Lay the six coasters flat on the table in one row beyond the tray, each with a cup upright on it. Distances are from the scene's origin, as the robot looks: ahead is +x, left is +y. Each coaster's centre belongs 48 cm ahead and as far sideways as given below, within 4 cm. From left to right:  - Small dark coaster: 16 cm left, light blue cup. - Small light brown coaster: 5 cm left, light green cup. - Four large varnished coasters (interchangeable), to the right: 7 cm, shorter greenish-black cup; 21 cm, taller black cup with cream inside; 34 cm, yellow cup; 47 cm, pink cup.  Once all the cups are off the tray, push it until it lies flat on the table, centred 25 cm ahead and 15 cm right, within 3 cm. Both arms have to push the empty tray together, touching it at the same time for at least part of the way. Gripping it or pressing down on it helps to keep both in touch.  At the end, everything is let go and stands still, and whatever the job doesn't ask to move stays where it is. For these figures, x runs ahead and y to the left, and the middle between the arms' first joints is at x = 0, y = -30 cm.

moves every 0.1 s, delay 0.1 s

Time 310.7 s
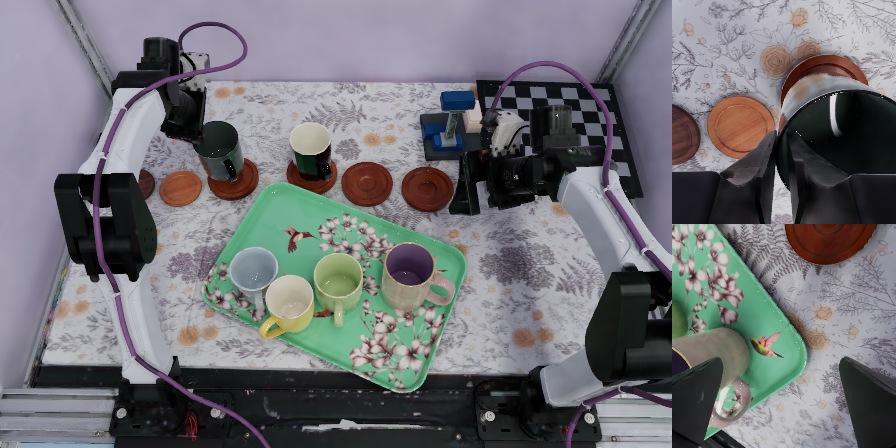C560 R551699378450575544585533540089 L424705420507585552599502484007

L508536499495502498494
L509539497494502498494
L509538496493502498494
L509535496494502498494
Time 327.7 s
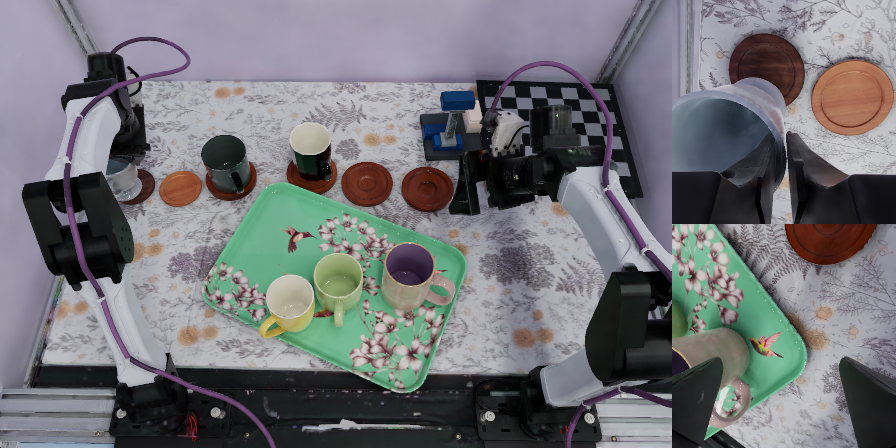C560 R551699378450575544585533540089 L392708410477588540597517519006

L501514522507504496494
L502517520505504496494
L502520519505504496494
L503522517504504496494
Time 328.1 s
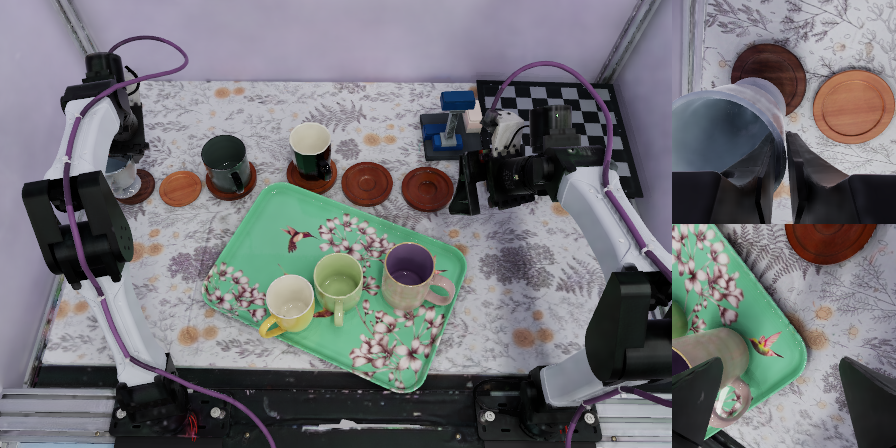C560 R551699378450575544585533540089 L391709412476587543597517519006

L503520515503504496494
L504519513503504496494
L504518512502504496494
L504517512503504496494
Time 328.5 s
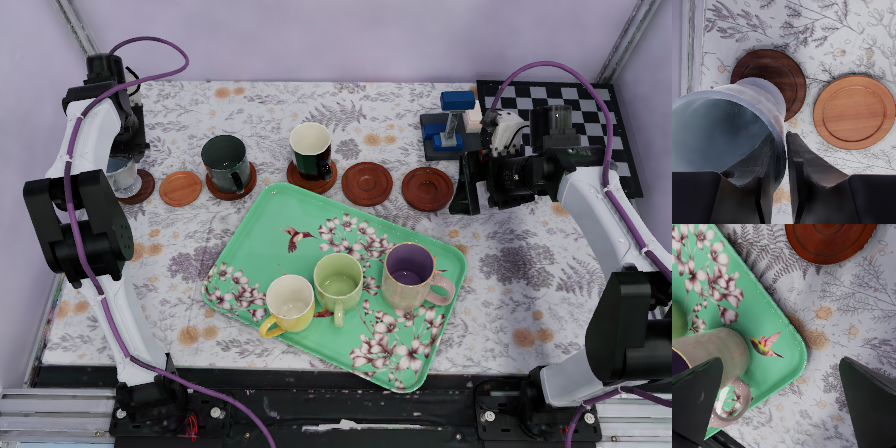C560 R551699378450575544585533540089 L391710413476587543597517519006

L504517512503504496494
L504517512503504496494
L504515511502503496494
L503510509502502497494
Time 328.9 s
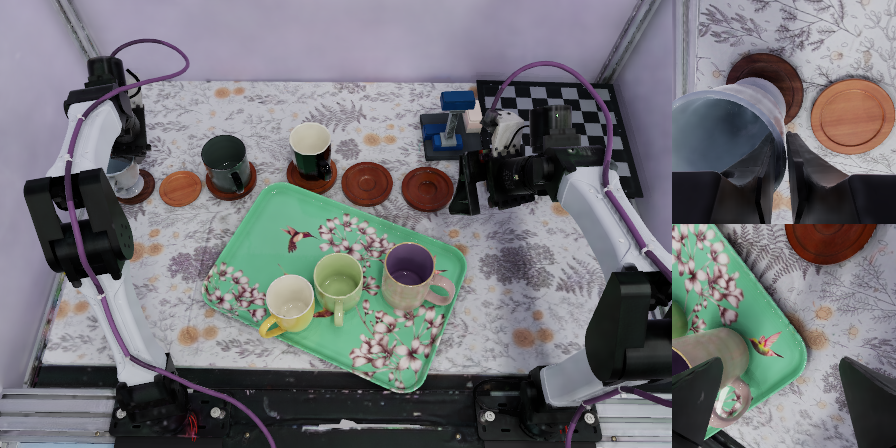C560 R551699378450575544585533540089 L391713414479587544597515518006

L502503507502501498494
L501497504
L500497502
L500497500
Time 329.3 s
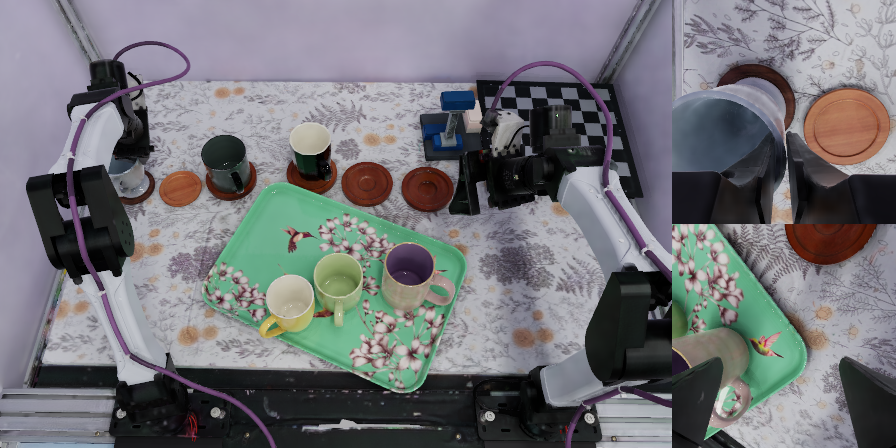C560 R551699378450575544585533540089 L392715416482587546598512516006

L499498499
L499498499
L499498499
L499498499
L499498499
L500498499
L500498499
L500498499
L500498499
L500498499500500501530
L500498500500500501530
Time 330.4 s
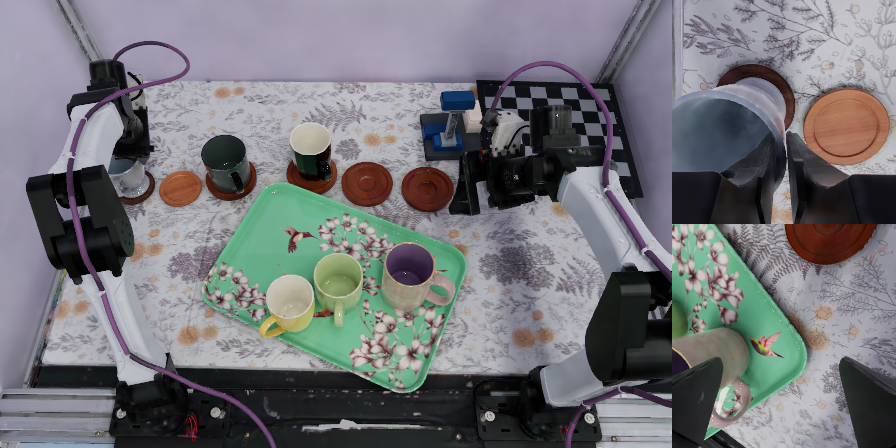C560 R551699378450575544585533540089 L392715416482587546598512516008

L500498500501500501526
L500498500
L501498500
L501498500
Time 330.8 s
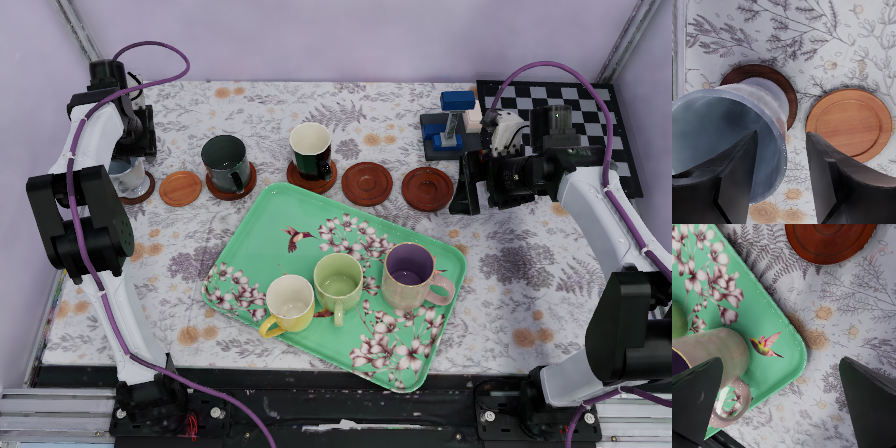C560 R551699378450575544585533540089 L392715416481587546598513517035

L501498500
L503489491499500499500
L505480484
L513462484500500499500
L522450487503501499500
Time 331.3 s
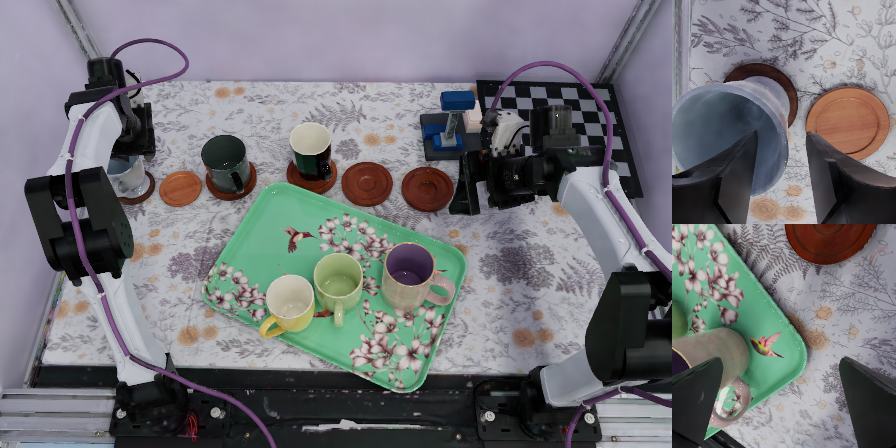C560 R551699378450575544585533540089 L392711415480586547598513517035

L532459484501503499500
L541472480500505498500
L547486474497507497500
L535500475495504497500
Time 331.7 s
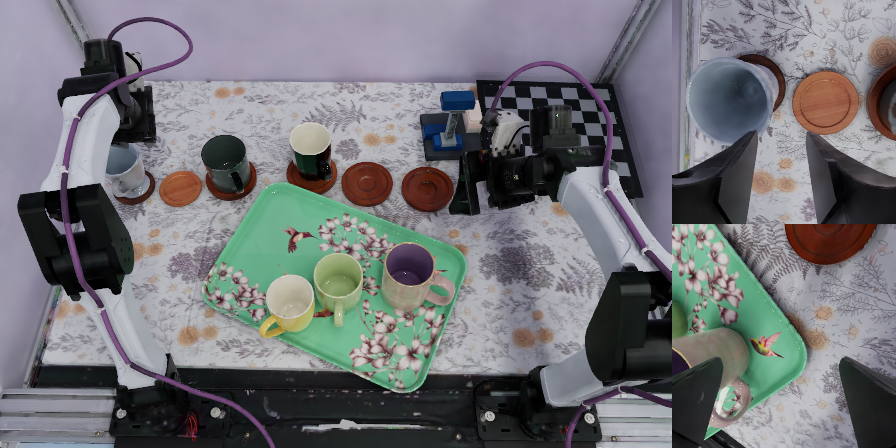C560 R551699378450575544585533540089 L399697412482583553598513514035

L534508473493504497500
L534513472493504496500
L541513467492506496500
L535509473494505497500
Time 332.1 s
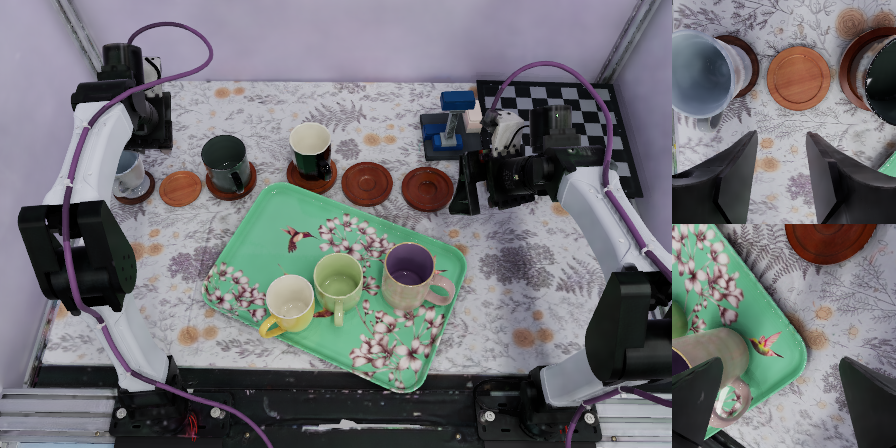C560 R551699378450575544585533540089 L409695406486584552599512508035

L536505475495505497500
L536507475496505497500
L541511470494506497500
L533511475495505497500
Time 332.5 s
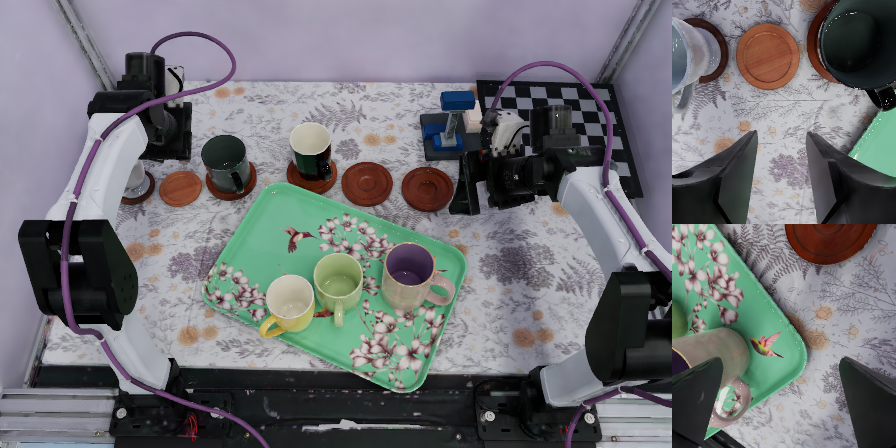C560 R551699378450575544585533540089 L420694399491585552599511500035

L533509476496504497500
L532511474495504497500
L538513470495505497500
L533511476495505498500
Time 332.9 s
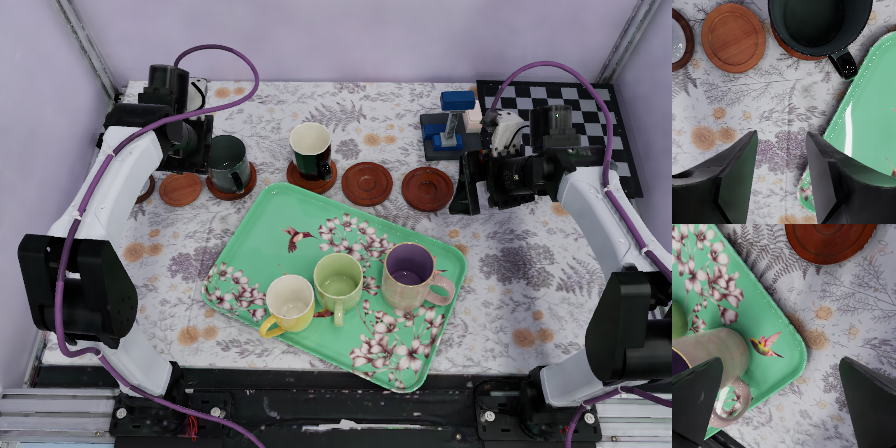C560 R551699378450575544585533540089 L430694393496585552599509494035

L533510476496504498500
L532510475496504498500
L536513470495504499500
L530511475495504499500
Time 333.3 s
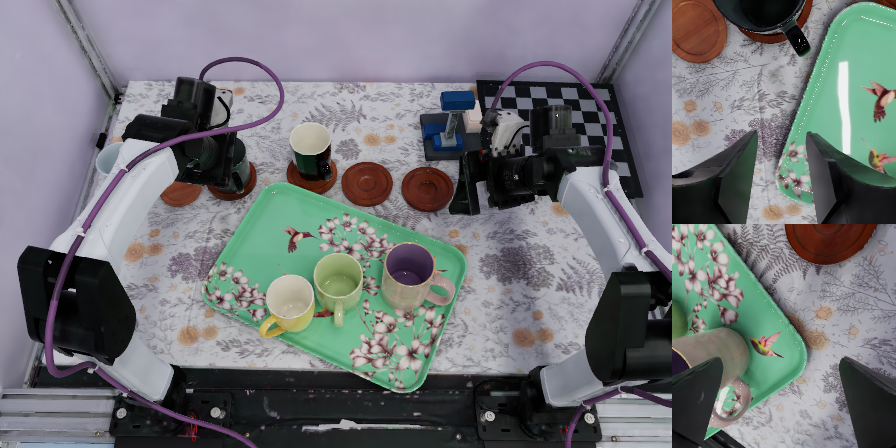C560 R551699378450575544585533540089 L440694386501585552599507486035

L531510476496504499500
L529512475495503499500
L534513470494504500500
L529511475495504500500
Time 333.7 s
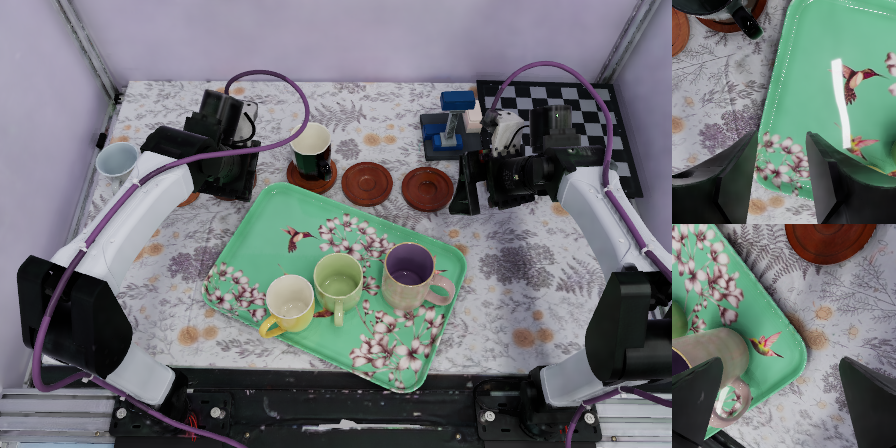C560 R551699378450575544585533540089 L451694380506585552598506479035

L529512474495504500500
L527513473494503500500
L532513469494504500500
L527512474494504501500
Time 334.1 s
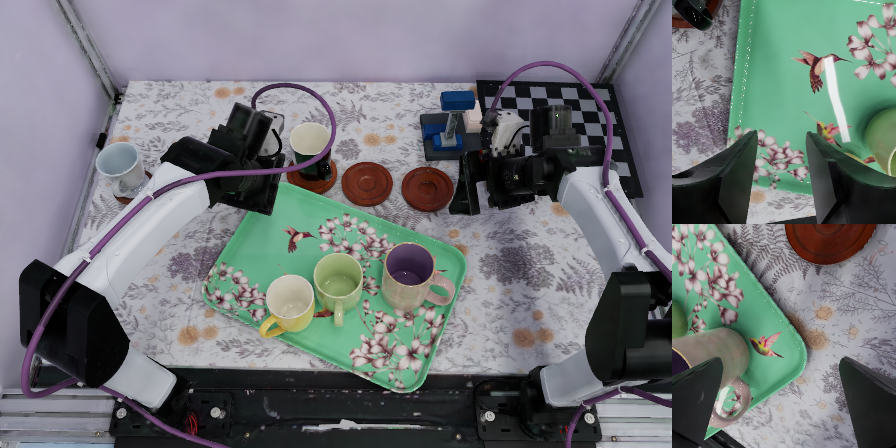C560 R551699378450575544585533540089 L461694374511585551596504472035

L527513473494504501500
L526513473494504502500
L531513470495505502500
L526513473495504502500
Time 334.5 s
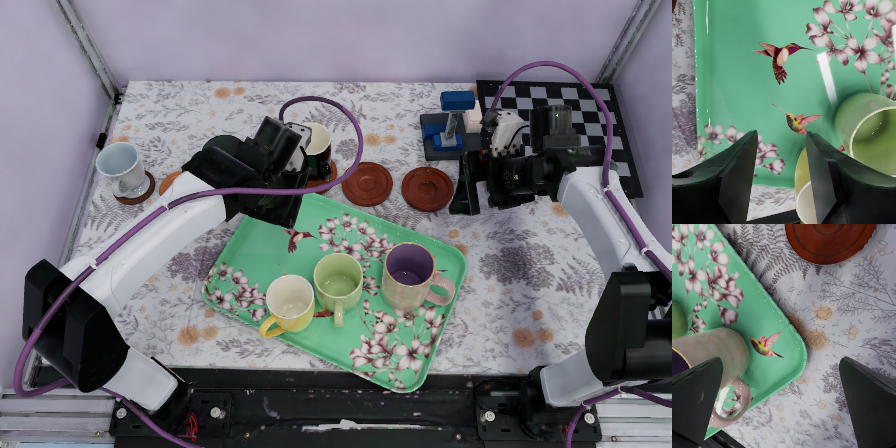C560 R551699378450575544585533540089 L472694368517585550594502465035

L526513474495504502500
L526514475495503502500
L531514473495505503500
L526514477495504503500
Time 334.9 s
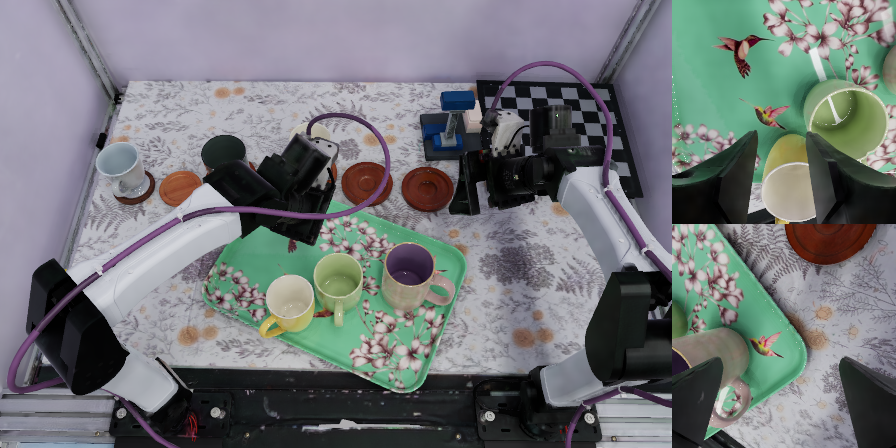C560 R551699378450575544585533540089 L482694360522585548591501458035

L527515479495503503500
L529515480495501503500
L534513479496502503500
L528512482496501503500
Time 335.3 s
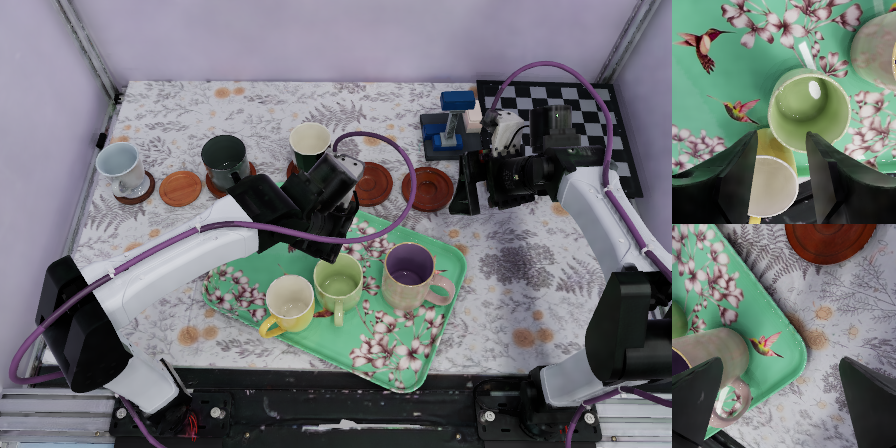C560 R551699378450575544585533540089 L491695354525585546588500452035

L522513486497500503500
L517514489497498504500
L517515490497498504500
L519515489497499504500
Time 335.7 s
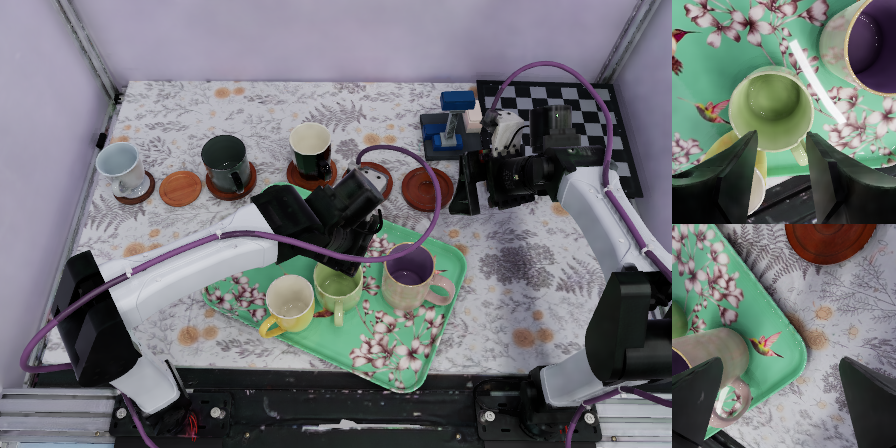C560 R551699378450575544585533540089 L498696349527585544586499449035

L514514491497498504500
L509515495498498504500
L505517497498498504500
L504519497498498504500
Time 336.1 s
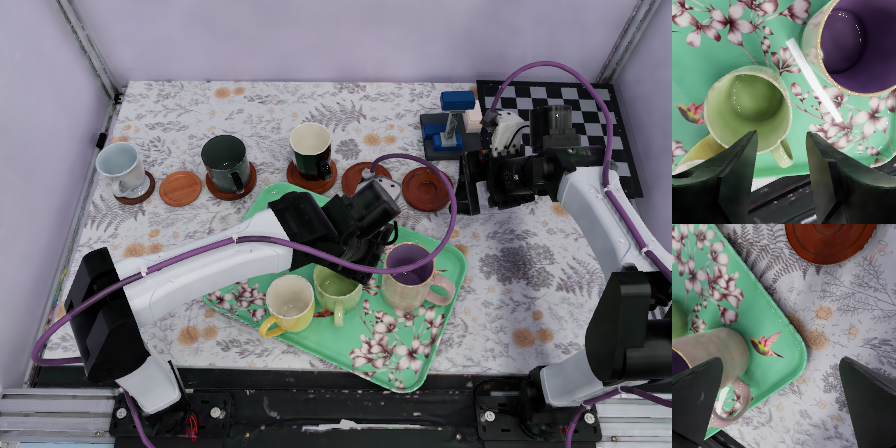C560 R551699378450575544585533540089 L502698346527586543586498449035

L504522497498498504500
L504525497498499505500
L502526497497499505500
L500526497497499506500
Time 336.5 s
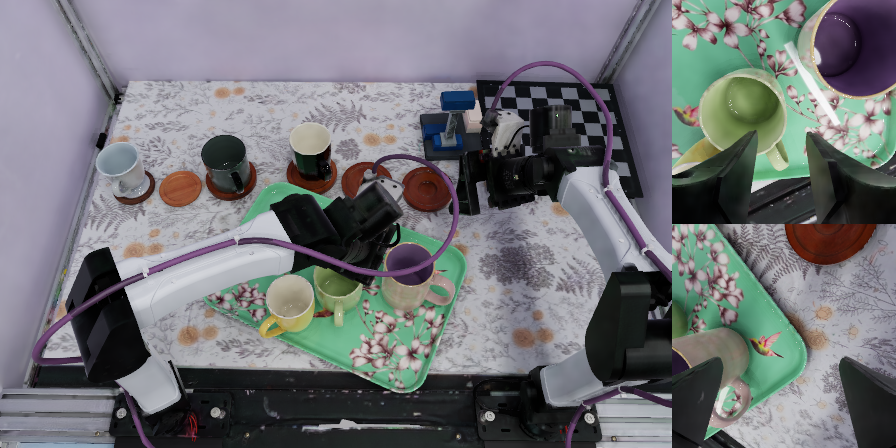C560 R551699378450575544585533540089 L503698346528585544586498449035

L499523497497499506500
L499521497497499505500
L499521497497499505500
L499521496497499506500
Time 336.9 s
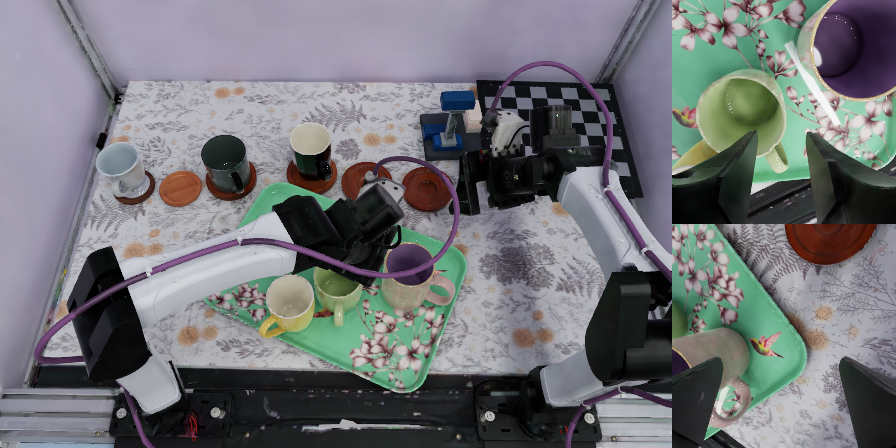C560 R551699378450575544585533540089 L504699346528585544586498449035

L498519496497499505500
L499512497498499504500
L498504499
hold
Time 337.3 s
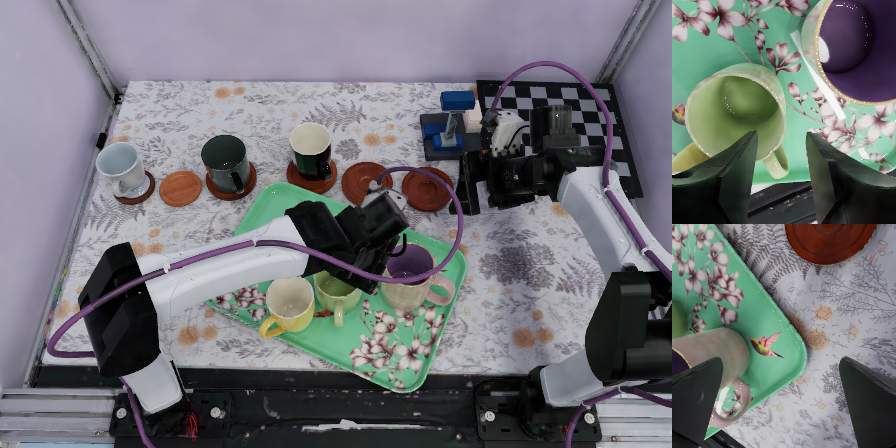C560 R551699378450575544585533540089 L504704345524588542586501450035

L499498500
hold
hold
hold
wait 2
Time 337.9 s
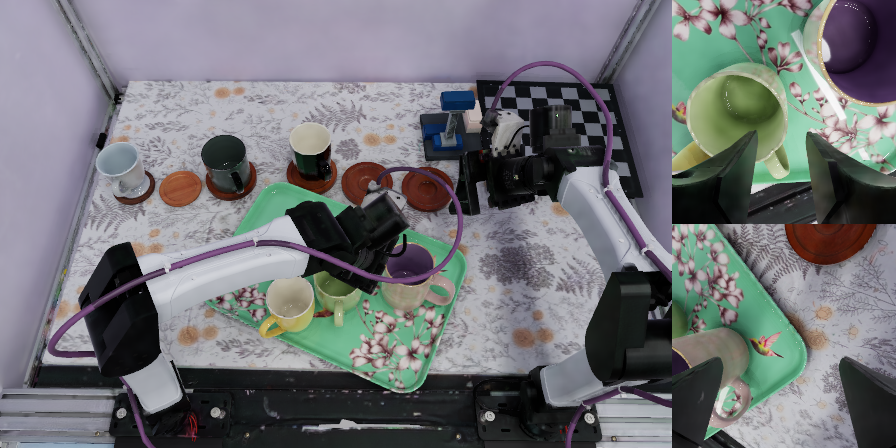C560 R551699378450575544585533540089 L503704345523588542587501450035

L501498500
L501498501
L502498501
L502497501
L505506502501500498500
L508515502502500496500
L506522501502500497500
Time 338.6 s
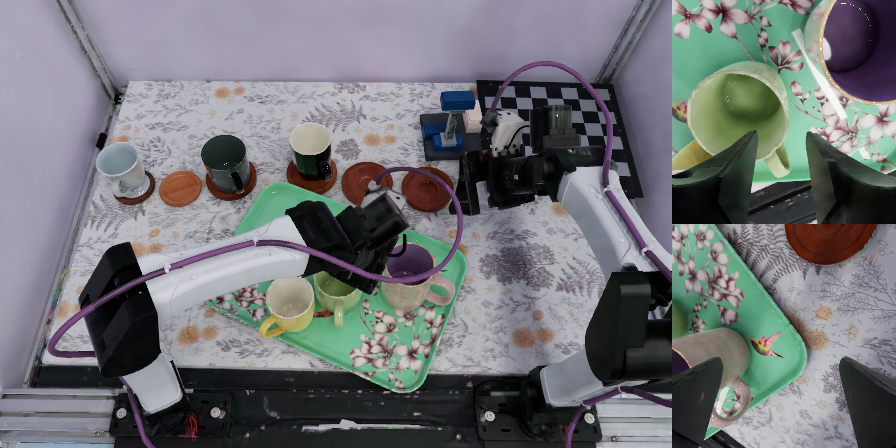C560 R551699378450575544585533540089 L503704345523588542587501450035

L503529499
L500526499500500500500
L501522500
L501518501
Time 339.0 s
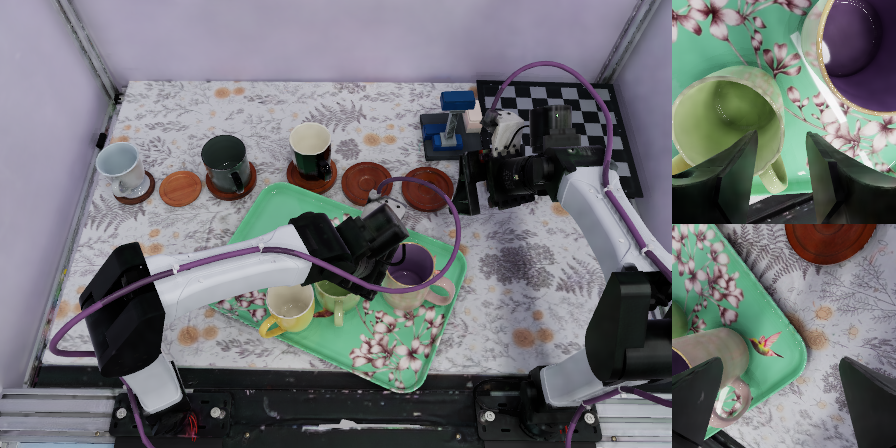C560 R551699378450575544585533540089 L504710345524587542586501450035

L499518500
L498518500
L498518499
L497518499499500501500
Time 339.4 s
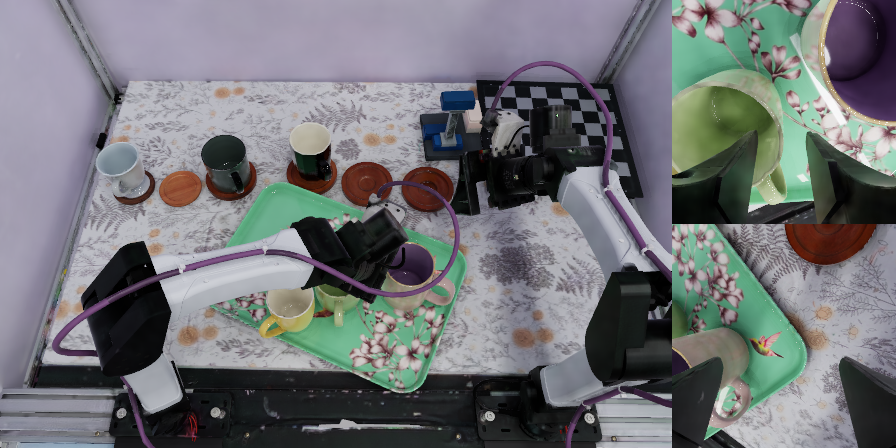C560 R551699378450575544585533540089 L504713345525587543586500450035

L498517499
L498515499
L497513499
L497511499
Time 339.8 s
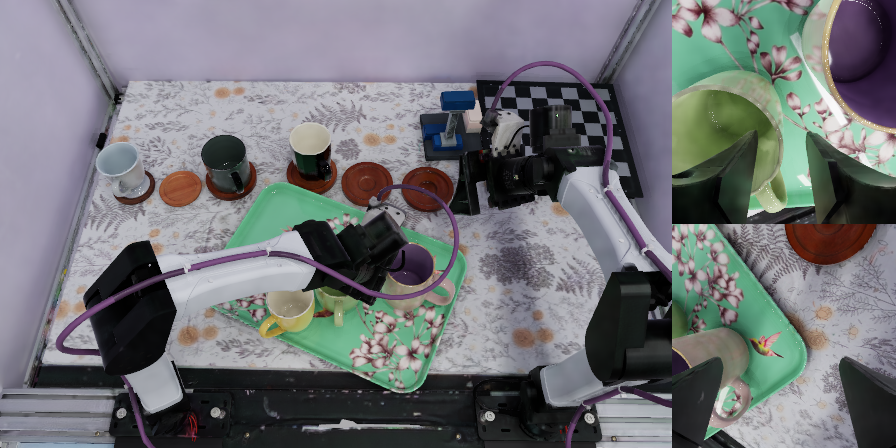C560 R551699378450575544585533540089 L504715345524587543586501450035

L497510499
L497510499
L496510499
L497509499
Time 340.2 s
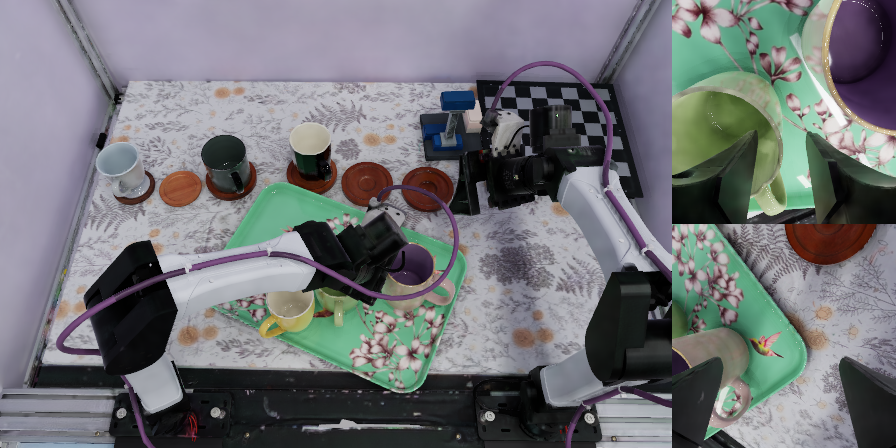C560 R551699378450575544585533540089 L504716345524587543586501450035

L499505499
hold
hold
hold
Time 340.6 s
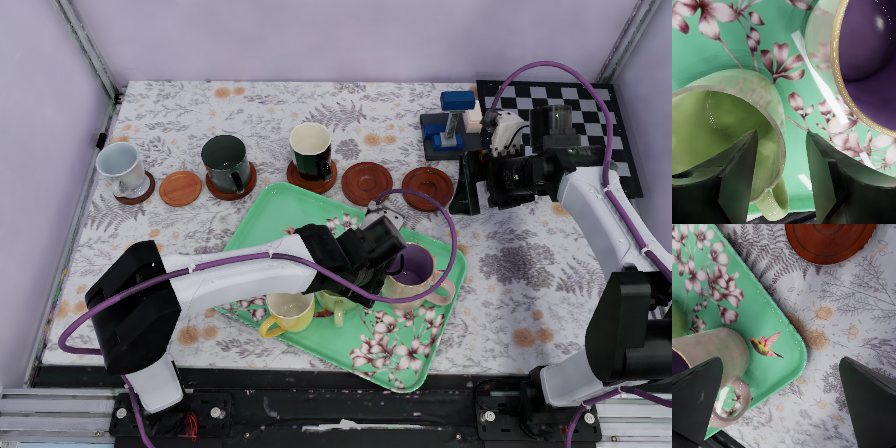C560 R551699378450575544585533540089 L504717345524587542586501450035

hold
L499500499500500500465
L499500499500500500465
L499500499500500500477
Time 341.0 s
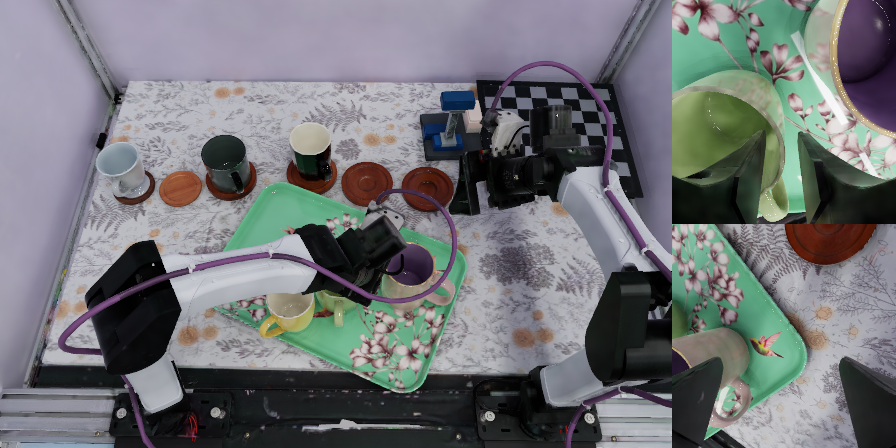C560 R551699378450575544585533540089 L504717345524587542586501450014

L499500500500500501495
L499500500500500501494
L499500500500500501494
L502492504
L506485509
L509479513
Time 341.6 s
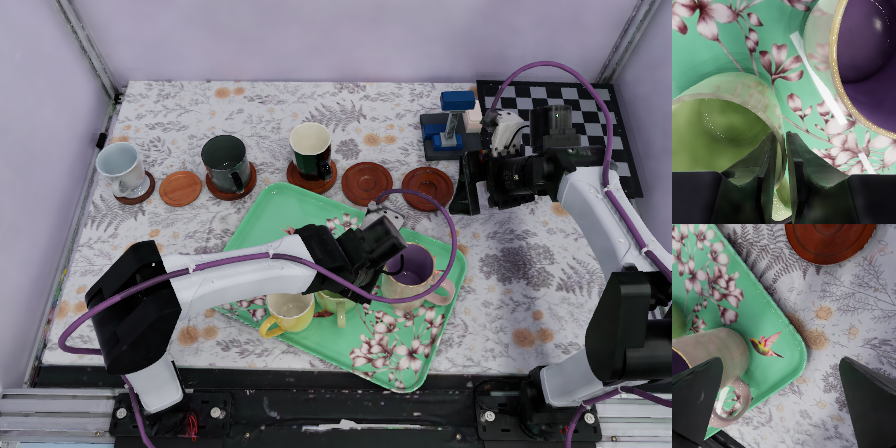C560 R551699378450575544585533540089 L504718345523588542586501450006

L512473516
L511472515501501497494
L508475513502501497494
L505481509501501497494
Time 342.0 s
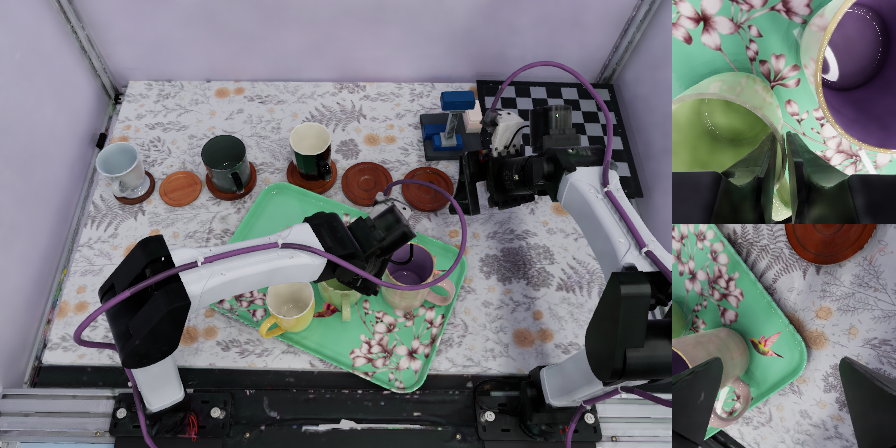C560 R551699378450575544585533540089 L506714347522589541587502450006

L505484507
L506484507501501497494
L507484508502501497494
L508484508502501496494
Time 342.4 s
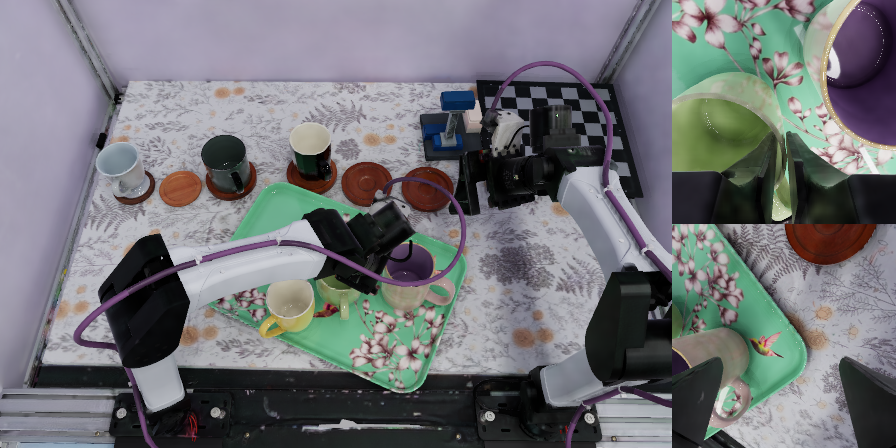C560 R551699378450575544585533540089 L505714347521589540587502450006

L508485508503501496494
L507486508503500496494
L505491505502500498494
L503494503
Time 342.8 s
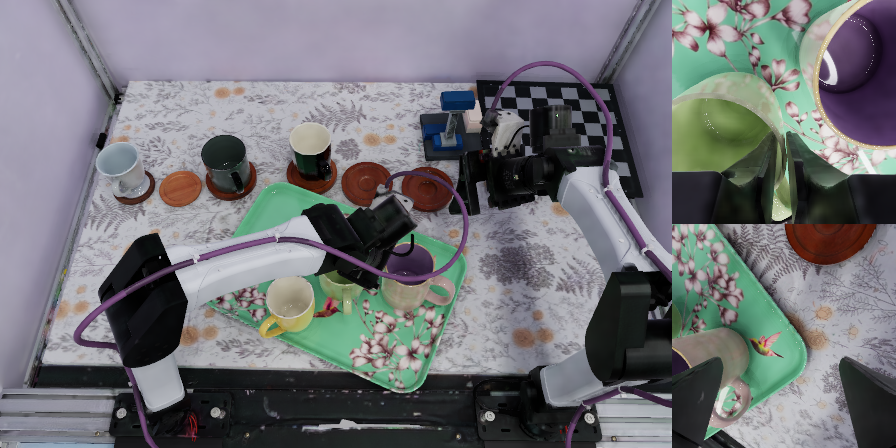C560 R551699378450575544585533540089 L507711348523588541586501450006

L501496502
hold
hold
hold
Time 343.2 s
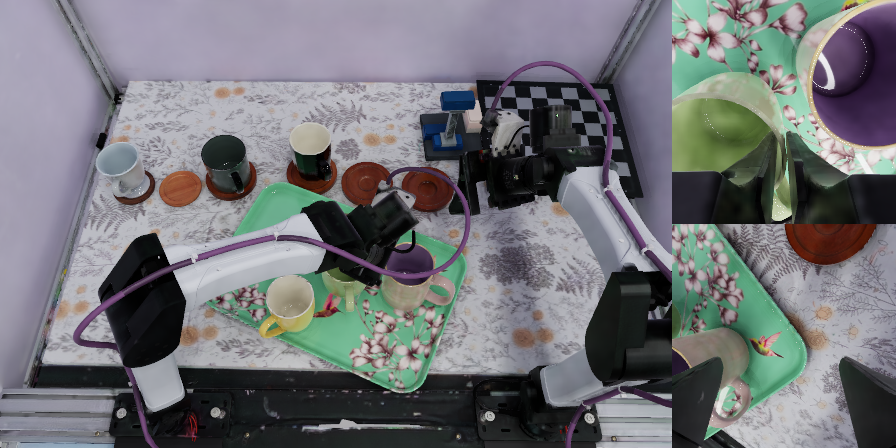C560 R551699378450575544585533540089 L508710349524588542586500449006

hold
L494492502498501503494
L489483505497502505494
L489466514496503505494
L491455520496503505494
L491448524496504505494
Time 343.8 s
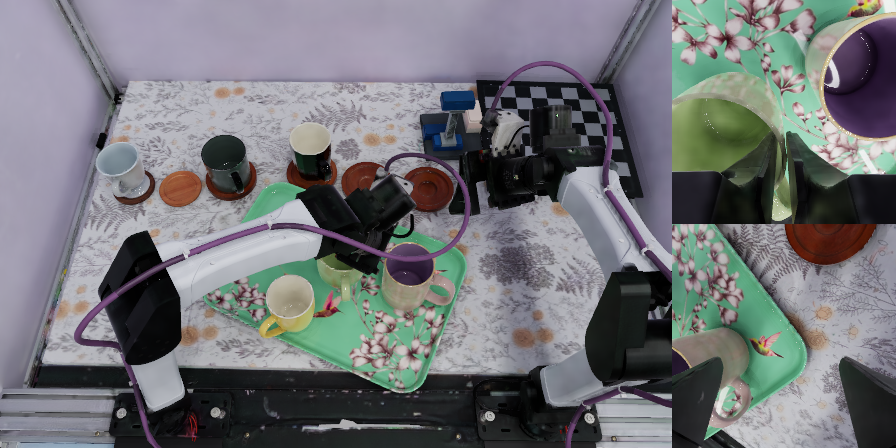C560 R551699378450575544585533540089 L506702353523588541586501449006

L489447524495506505494
L480449524497507502494
L474451524498508500494
L462468513499507500494
